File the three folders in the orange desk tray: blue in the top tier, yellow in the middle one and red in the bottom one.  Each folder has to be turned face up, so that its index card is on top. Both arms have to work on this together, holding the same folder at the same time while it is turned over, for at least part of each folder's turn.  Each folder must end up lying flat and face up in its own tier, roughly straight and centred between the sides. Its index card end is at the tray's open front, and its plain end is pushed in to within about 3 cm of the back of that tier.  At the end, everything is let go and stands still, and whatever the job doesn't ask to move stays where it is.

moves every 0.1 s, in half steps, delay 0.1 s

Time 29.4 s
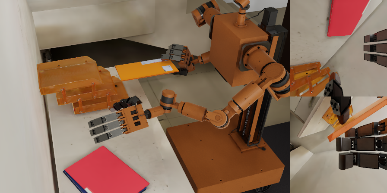C537 R526804741408525530518596477000e642808791 L452793588445564555466543416115e588784575 E500542

R500502500 L483560474474496436500
L503562478478504435500
L516562482482510436500
L519568485490514445500e486474506
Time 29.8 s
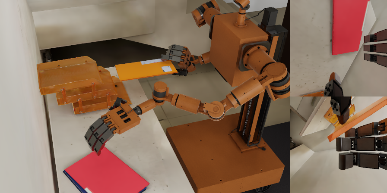C537 R526805741408524532518596478000e643808791 L450807582486592537487536407115e581774577 E500542

L521572485494514452500e490484514
L514572489498512466500
L506566493502508480500
L501552498500504492500
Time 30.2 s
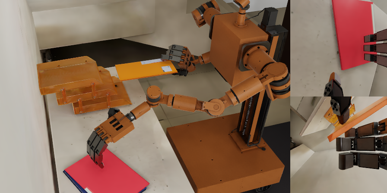C537 R526805742408524532518596478000e643808791 L454823578519593532491534407115e578769579 E500542

L496536501
L496522501
L498508499e502514515
Le504516507
